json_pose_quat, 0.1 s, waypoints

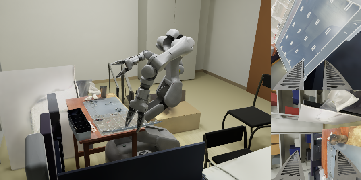R 431 -244 241, 93 1 -38, -38 -3 -93, 119. L 557 606 135, 33 7 -94, -63 76 -17, 64. Camera 949 1755 809, -32 -88 -34, -94 34 0
{"right": {"position": [0.431, -0.244, 0.241], "rotation": [0.393, -0.597, 0.576, -0.397], "gripper": 0.119}, "left": {"position": [0.557, 0.606, 0.135], "rotation": [0.171, -0.347, 0.922, -0.027], "gripper": 0.064}}

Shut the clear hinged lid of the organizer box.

{"left": {"position": [0.558, 0.606, 0.134], "rotation": [0.172, -0.346, 0.922, -0.025], "gripper": 0.066}}
